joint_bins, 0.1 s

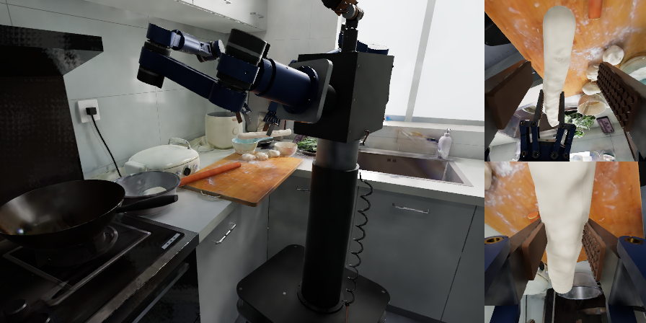R joints 11 36 -124 -85 -51 14, 351 -101 207, 13 42 -90, -96 28 -1, 30. L joints -17 64 -71 55 -71 42, 396 7 264, -7 -35 -93, 98 -19 0, 57. Camera -453 883 490, 66 -68 -32, -71 -70 0

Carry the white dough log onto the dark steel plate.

128 128 128 128 128 128 96 129 127 127 133 131 115 198
